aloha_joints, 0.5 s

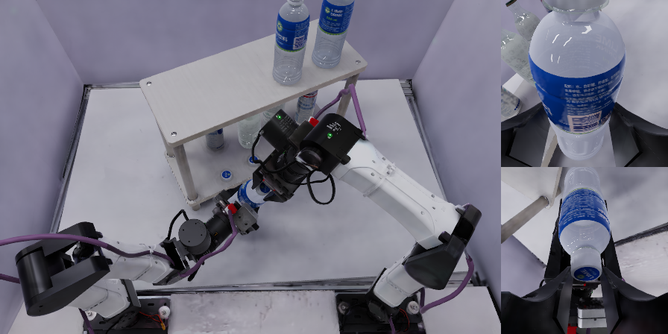R joints 50 91 102 -79 2 90, 199 -23 263, 28 26 -92, -59 -71 -38, 28. L joints -63 80 17 65 -18 24, 234 9 161, 72 -69 2, -62 -67 -40, 56. Camera -169 14 942, 53 -1 -85, -2 -100 0
[-1.099, 1.404, 0.304, 1.127, -0.315, 0.422, 0.64, 0.869, 1.586, 1.782, -1.377, 0.040, 1.574, 0.32]

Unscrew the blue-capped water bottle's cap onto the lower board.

[-1.100, 1.403, 0.305, 1.121, -0.319, 0.418, 0.18, 0.953, 1.743, 2.016, -1.458, 0.095, 0.386, 0.00]
